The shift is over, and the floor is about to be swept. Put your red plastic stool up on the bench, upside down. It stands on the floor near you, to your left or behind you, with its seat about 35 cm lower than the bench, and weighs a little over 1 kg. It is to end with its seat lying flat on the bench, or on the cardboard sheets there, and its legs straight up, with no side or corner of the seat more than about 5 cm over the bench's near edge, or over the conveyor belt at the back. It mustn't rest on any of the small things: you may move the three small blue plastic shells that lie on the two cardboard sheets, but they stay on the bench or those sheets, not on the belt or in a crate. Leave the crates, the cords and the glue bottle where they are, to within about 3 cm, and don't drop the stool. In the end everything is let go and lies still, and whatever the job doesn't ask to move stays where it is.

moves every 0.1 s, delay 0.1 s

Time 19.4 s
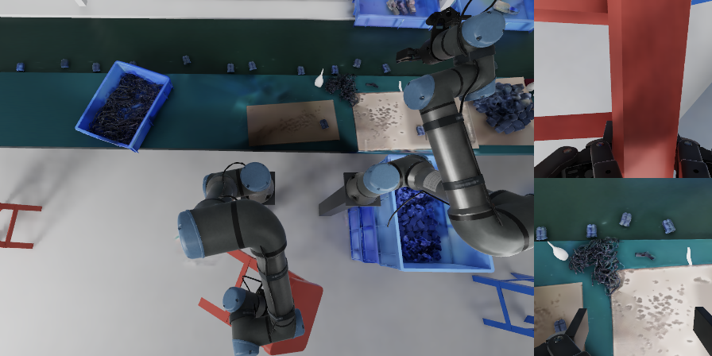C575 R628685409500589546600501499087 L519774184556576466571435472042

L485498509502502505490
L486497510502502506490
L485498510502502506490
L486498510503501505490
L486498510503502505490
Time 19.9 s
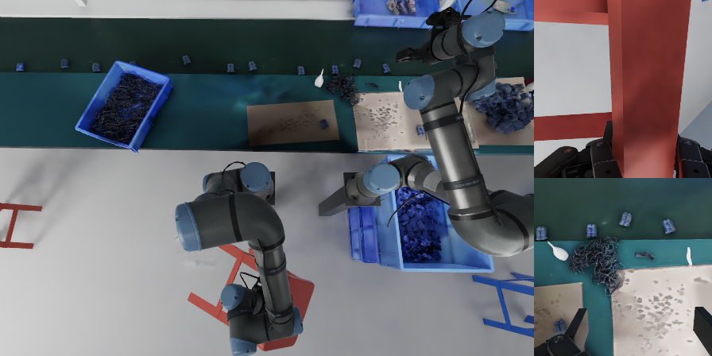C575 R628685409500589546600501499087 L512773188549581468575442468042

L486498510503502505490
L486497509502502506490
L486498510503501506490
L485498510503502506490
L485498510503502506490
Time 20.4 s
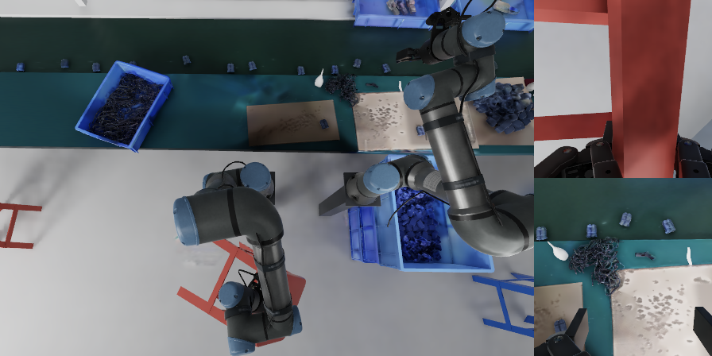C575 R628685409500589546600501499087 L506772192541586470579450464042

L485497509502502506490
L485498510503501506490
L486498510503501506490
L485498510503502506490
L485497510503502506490
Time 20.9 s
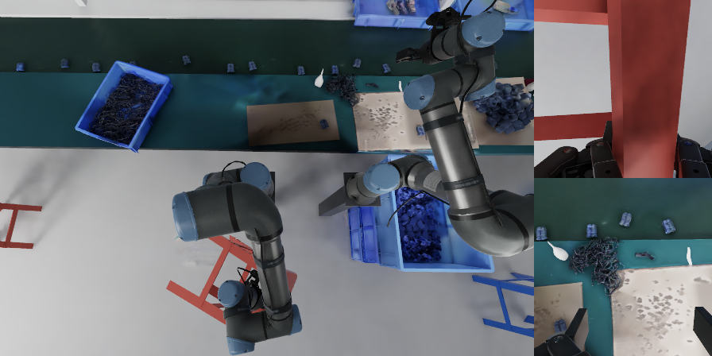C575 R628685409500589546600501499087 L499771195532591472582459460042

L486498511503502506490
L486498510503502506490
L486497509503502506490
L486498511504502506490
L486498510504501506490
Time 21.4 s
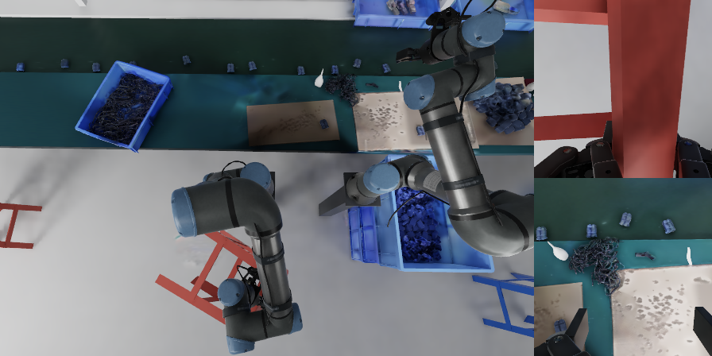C575 R628685409500589546600501499087 L493770200523594476584468456042

L486497510503501506490
L485497510503502507490
L485497510503502507490
L485498510504502506490
L486498511504501506490
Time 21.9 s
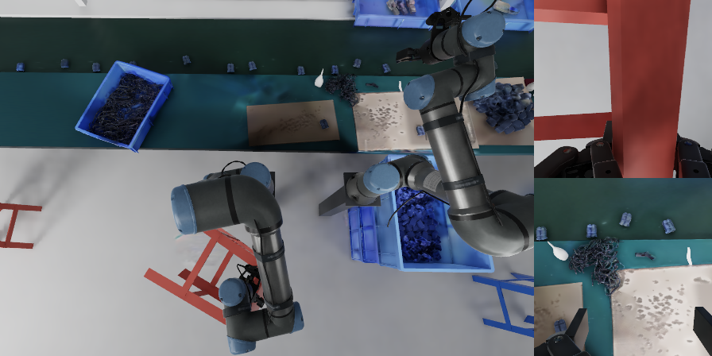C575 R628685409500589546600501499087 L487769204513597480585479452042

L485498510504502506490
L485498510504502507490
L485498511504502506490
L485497510504501507490
L486497510504501506490
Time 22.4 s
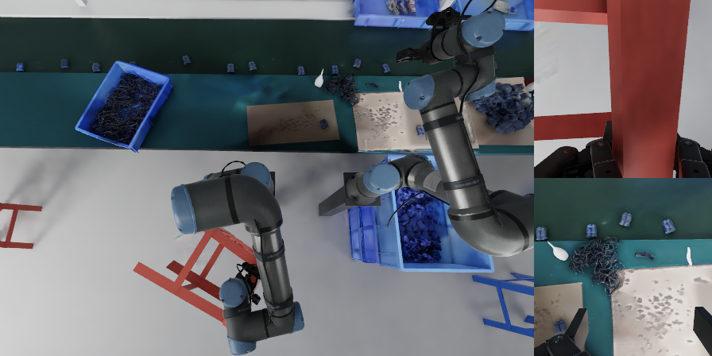C575 R628685409500589546600501499087 L480768208504599485586489449042

L485497510504502507490
L485498510504502506490
L484498511504502507490
L486498511504501506490
L485498511504502507490
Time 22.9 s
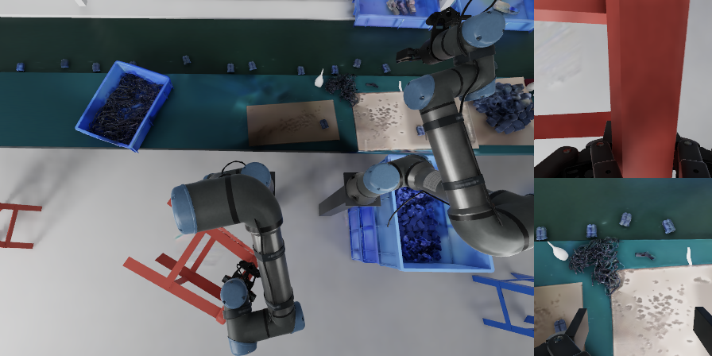C575 R628685409500589546600501499087 L474766212494599491585500447041

L486497511504501506490
L485498512505502506490
L485498511505501506490
L484498511505502507490
L484497510504501507490
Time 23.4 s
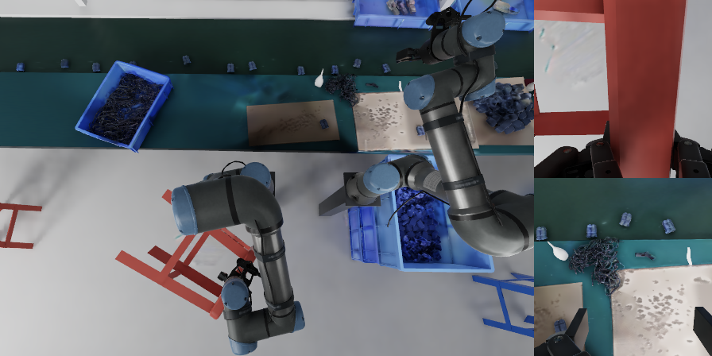C575 R628685409500589546600501499087 L468765216485599497583511446042

L485497511504502506490
L485498512504501506490
L485498512505502506490
L484498512505501507490
L485497511505502506490
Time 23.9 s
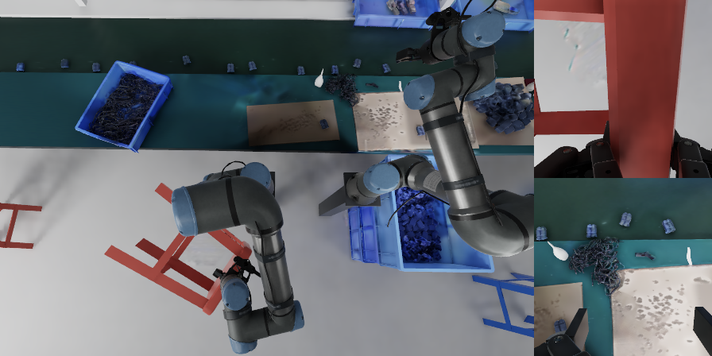C575 R628685409500589546600501499087 L462764220477597504580521445042

L484497511504501506490
L485498512505502506490
L485498512504501506490
L485497512505502506490
L484497512504501506490
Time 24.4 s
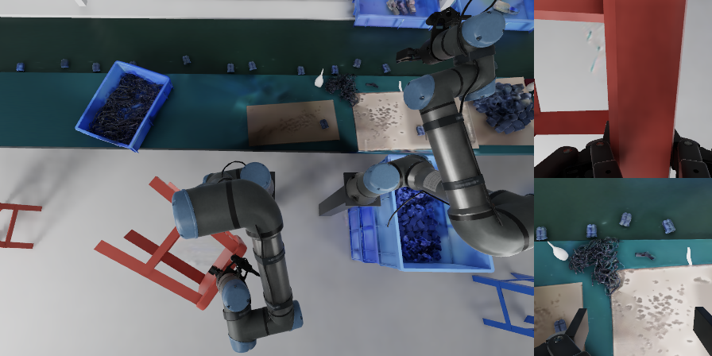C575 R628685409500589546600501499087 L456763224469595509577531444042

L484496512505501507490
L485497511504501506490
L485497511505501506490
L485497512505502506490
L484497513505501506490
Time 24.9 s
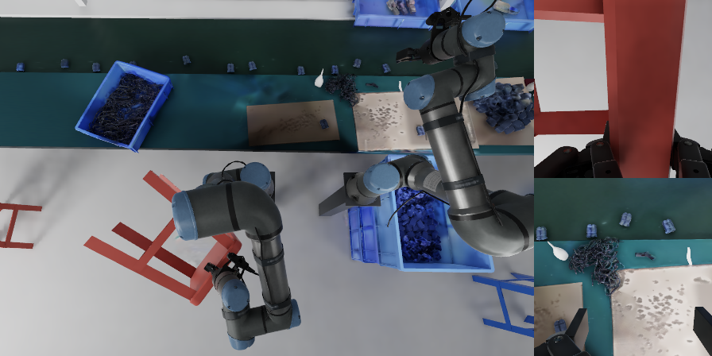C575 R628685409500589546600501499087 L449761229461591516573540445042

L485497512505502506490
L485497512505501505490
L485496512505501506490
L485496513504501506490
L485496512505501506490
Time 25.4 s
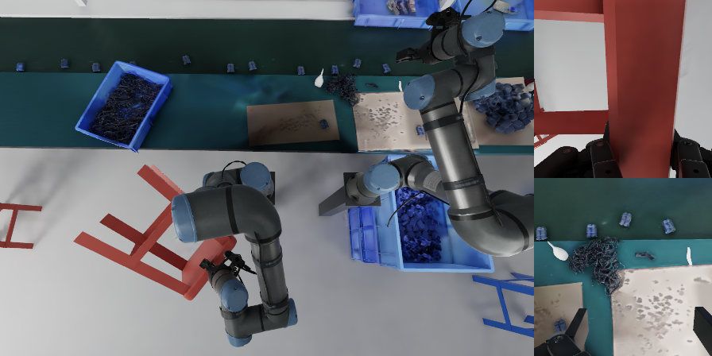C575 R628685409500589546600501499087 L443760233455587522569549446042

L485496512505501505490
L485496512505501505490
L486496512504501505490
L486497512504501506490
L486496512505501505490
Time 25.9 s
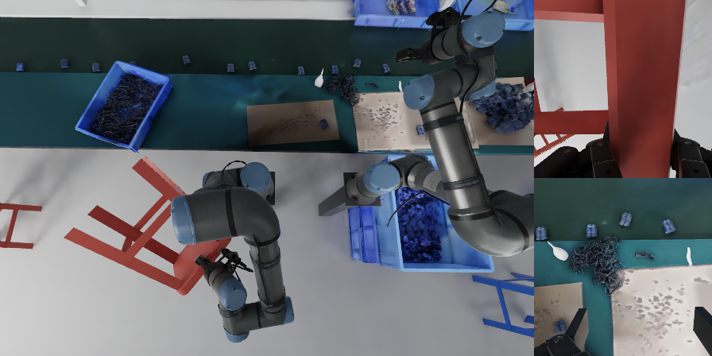C575 R628685409500589546600501499087 L438759238450582527564557448042

L486496513505501505490
L485495513505501505490
L485496513505501506490
L485496513505501506490
L486496513505501505490
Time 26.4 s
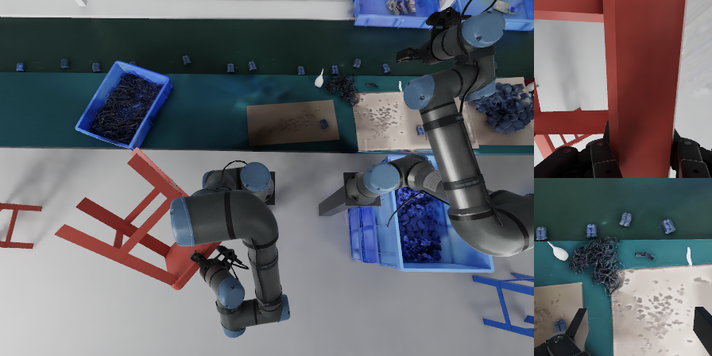C575 R628685409500589546600501499087 L432758243444576533558564451042

L487496512504501505490
L487496512504501505490
L487496513505501505490
L486495514505501505490
L486495513505501505490
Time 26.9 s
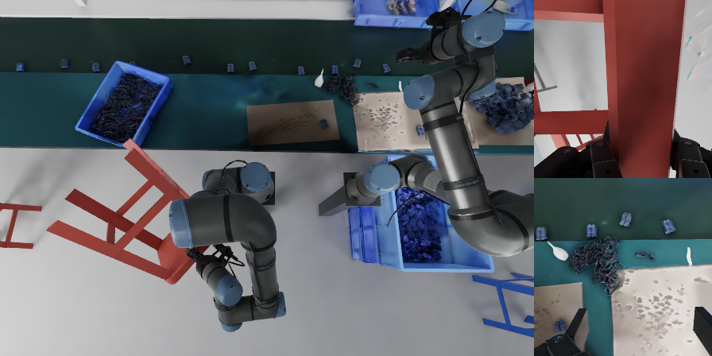C575 R628685409500589546600501499087 L427756248440570538553571453042

L486495513504501505490
L487495513505501504490
L487495513505501504490
L487495513505501504490
L487495513504501505490
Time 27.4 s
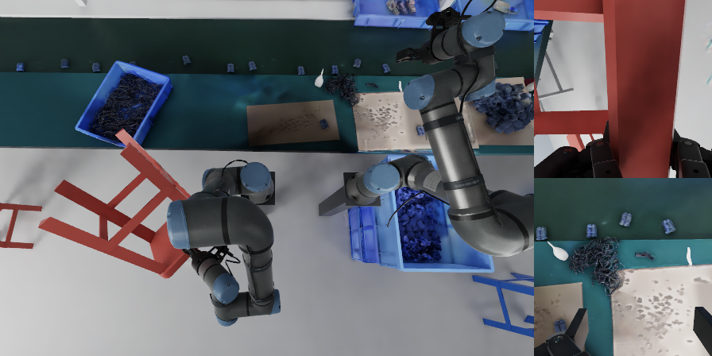C575 R628685409500589546600501499087 L421755253437565543548576456042

L487495514504501505490
L487495514505501505490
L487495513505501504490
L488495513505501504490
L488495513504502504490
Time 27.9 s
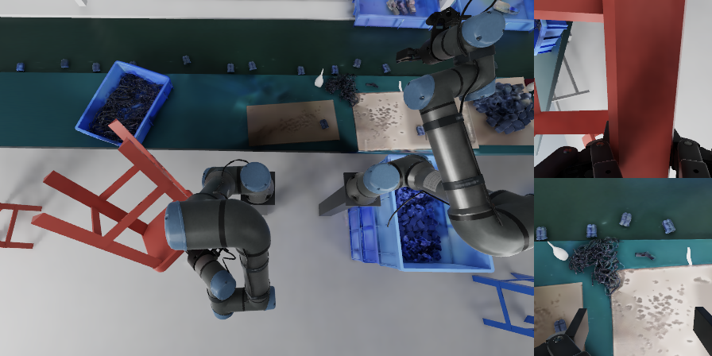C575 R628685409500589546600501499087 L416753258435559548542581459042

L489495515505502504490
L488495514505501504490
L489495514505501504490
L488494513504501504490
L489495513504501504490
